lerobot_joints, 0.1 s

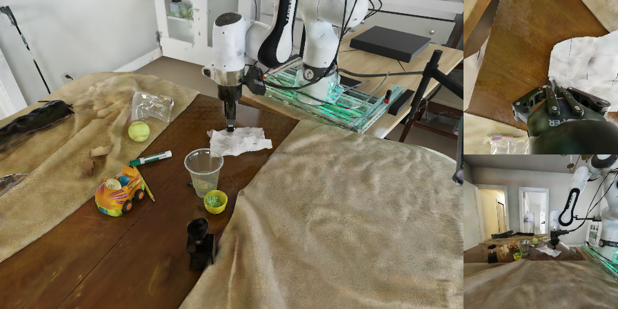R joints -13 10 1 -156 -3 163 35, 388 -75 21, -2 1 -100, 69 72 -1, 8. Camera 1005 491 605, -57 -51 -64, -68 74 1
{"j1.pos": -12.9, "j2.pos": 9.7, "j3.pos": 1.2, "j4.pos": -155.5, "j5.pos": -3.1, "j6.pos": 163.5, "j7.pos": 35.4, "grip.pos": 10}

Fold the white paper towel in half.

{"j1.pos": -5.7, "j2.pos": 4.8, "j3.pos": -0.8, "j4.pos": -149.6, "j5.pos": -15.4, "j6.pos": 146.6, "j7.pos": 51.0, "grip.pos": 0}
